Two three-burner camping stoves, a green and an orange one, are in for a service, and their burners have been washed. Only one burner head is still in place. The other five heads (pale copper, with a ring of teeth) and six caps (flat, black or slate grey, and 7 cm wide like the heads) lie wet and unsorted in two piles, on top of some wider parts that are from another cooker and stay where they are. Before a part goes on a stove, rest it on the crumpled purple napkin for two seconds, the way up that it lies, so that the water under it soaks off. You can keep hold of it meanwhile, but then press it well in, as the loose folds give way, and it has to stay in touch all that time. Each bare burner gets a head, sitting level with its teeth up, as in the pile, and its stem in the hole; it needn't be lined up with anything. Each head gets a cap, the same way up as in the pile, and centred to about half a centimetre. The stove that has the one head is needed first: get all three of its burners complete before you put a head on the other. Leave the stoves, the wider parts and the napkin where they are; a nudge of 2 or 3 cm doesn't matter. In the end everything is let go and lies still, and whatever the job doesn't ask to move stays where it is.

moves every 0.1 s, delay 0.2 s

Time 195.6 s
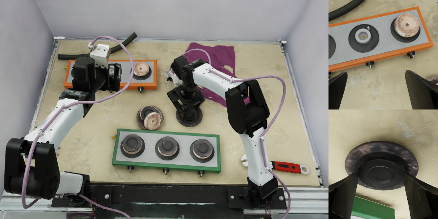C561 R524741384492600504584504554078 L446699401519547586598500478087

hold
hold
hold
R500495501
R500490501502500501500
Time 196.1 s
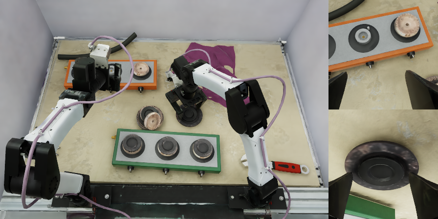C561 R524741384492600504584504554087 L446699401519547586598500478087

R500481501506500503500
R500471501511500505500
R499459502518500509500
R496449506525500513500
R490445509529500516500
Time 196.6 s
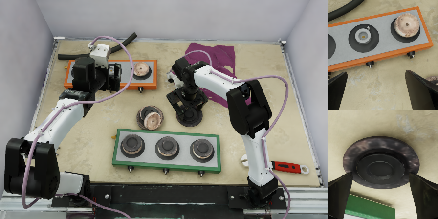C561 R525741382492600505585504553087 L446699401519547586598500478087

R485446511531499517500
R481452510530499518500
R479457509529499518500
R476460507526499517500
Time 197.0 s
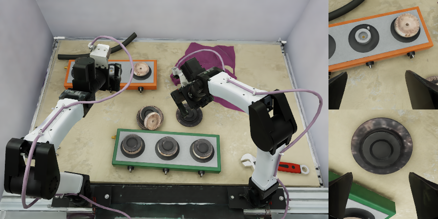C561 R526729380481594527584501554087 L446699401519547586598500478087

R473459506524498517500
R470458505522498516500
R470459502521498515500
R471460501516498512500
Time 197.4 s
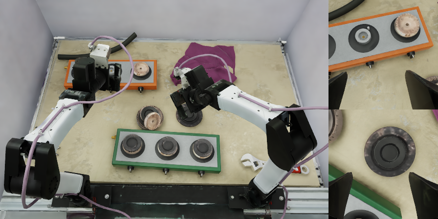C561 R521722378470585544583501556087 L446699401519547586598500478087

R472461499512498510500
R473462499509498508500
R474462498508499507500
R470454502511498509500
